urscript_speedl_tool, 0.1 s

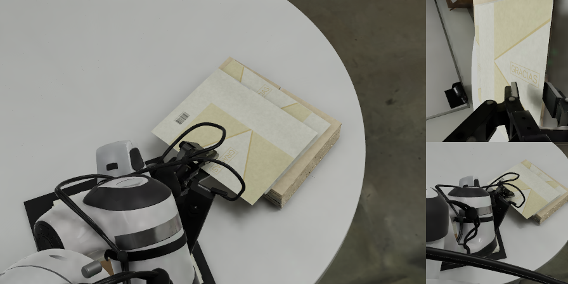R -10 963 589, 57 50 66, -33 87 -38, 34. Camera 1032, 0 84 55, 100 0 0

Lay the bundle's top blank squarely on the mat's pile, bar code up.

speedl(in_tool([0.000, 0.000, 0.000, 0.00, 0.00, 0.00]), a=5)
rq_move(157)
